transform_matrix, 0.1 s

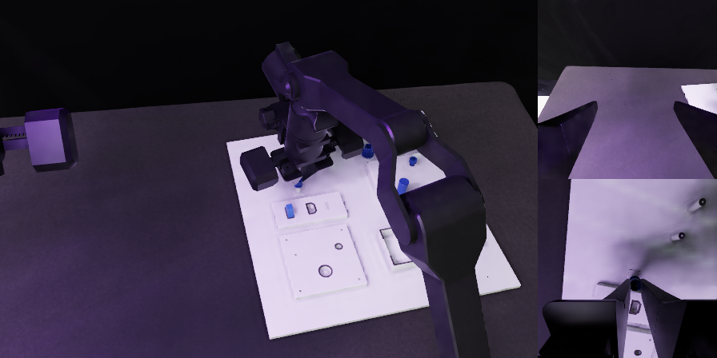R 446 -104 47, 14 5 -99, 32 -95 0, 9. L 348 254 287, 78 2 -62, 3 -100 0, 86. Camera -106 -10 735, 63 -5 -78, -10 -100 -1
right matrix: 0.937 0.317 0.143 0.446 0.314 -0.948 0.045 -0.104 0.150 0.002 -0.989 0.047; gripper: 0.009
left matrix: 0.622 0.028 0.782 0.348 0.018 -1.000 0.021 0.254 0.783 0.001 -0.622 0.287; gripper: 0.086

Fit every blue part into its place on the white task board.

right matrix: 0.938 0.315 0.147 0.446 0.312 -0.949 0.044 -0.104 0.153 0.004 -0.988 0.045; gripper: 0.000
left matrix: 0.622 0.028 0.783 0.348 0.019 -1.000 0.021 0.254 0.783 0.001 -0.622 0.287
